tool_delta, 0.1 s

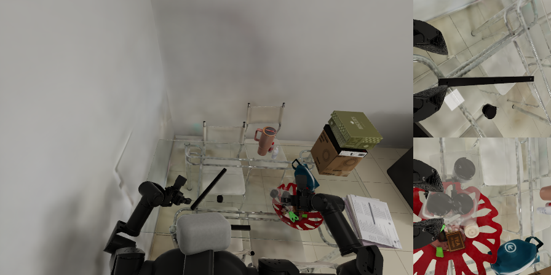R 487 1094 566, 5 89 46, 99 0 -11, 44. L -116 1168 627, 35 82 45, 80 -1 -60, 55. Camera 1303, 1 71 70, 100 -1 0

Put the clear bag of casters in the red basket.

R486528505496501507456 L500500500500500500501
